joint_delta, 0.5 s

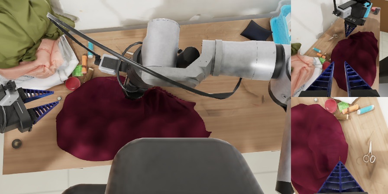R joints -94 -36 75 -98 95 -66 99, 360 70 81, 9 36 -93, 97 -26 0, 0. L joints 21 55 36 -122 114 72 146, 296 265 165, 44 -74 -50, -86 -51 0, 29. Camera 119 1 862, 25 3 -97, 0 -100 -3

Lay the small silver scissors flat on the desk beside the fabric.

R492495491497495496501499 L500500500500500500500499
